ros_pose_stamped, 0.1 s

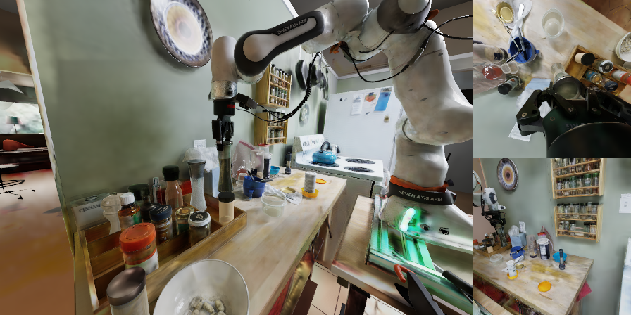R 516 372 243, 1 0 -100, -42 91 -1, 64. Camera 109 742 316, 67 -72 -19, -73 -68 1
pose: {position: {x: 0.5158, y: 0.3721, z: 0.2432}, orientation: {x: -0.214, y: 0.977, z: -0.003, w: 0.003}}
gripper: {position: 0.0644}

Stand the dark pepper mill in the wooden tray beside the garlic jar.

pose: {position: {x: 0.4974, y: 0.4099, z: 0.2586}, orientation: {x: -0.213, y: 0.977, z: 0.002, w: -0.003}}
gripper: {position: 0.0242}
